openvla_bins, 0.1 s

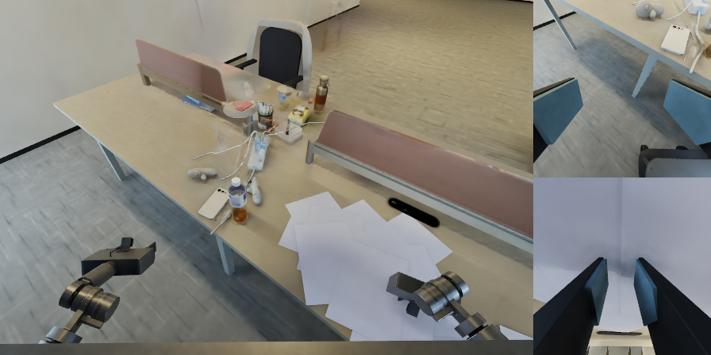R 434 374 785, 11 51 85, -90 -32 30, 25. L -405 225 806, -2 -6 100, 100 -3 2, 82. Base. Camera 846, 1 -70 -71

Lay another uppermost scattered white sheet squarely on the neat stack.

128 128 128 128 128 128 81 128 128 128 128 128 128 255 128 128 128
